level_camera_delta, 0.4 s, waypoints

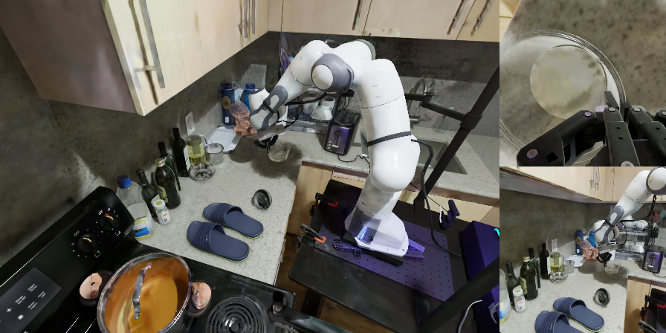R 101 728 1054, 21 98 5, -93 22 -29, 6. Camera 816, 0 62 78, 100 0 0

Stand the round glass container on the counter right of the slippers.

R465502374501500504494
